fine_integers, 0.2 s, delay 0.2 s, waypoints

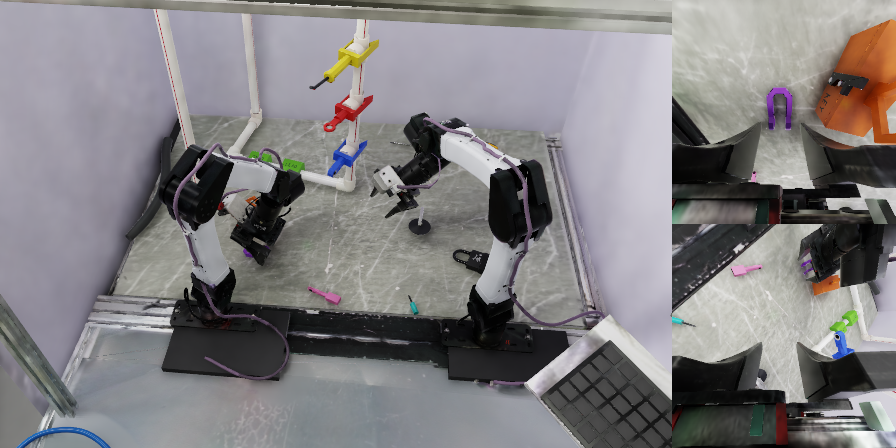R 226 -56 182, -24 70 -67, 65 63 43, 56. L 199 227 23, 7 37 -93, 97 -22 -1, 62. Camera -740 -45 1165, 67 7 -74, 9 -100 -1
22560,-5580,18203,-7655,-23767,-8868,5601,19905,22654,2273,-22387,-17758,-4287,6187

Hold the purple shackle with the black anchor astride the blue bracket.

22561,-5581,18204,-7677,-23790,-8862,5564,19989,23180,1840,-22325,-17679,-4373,6194
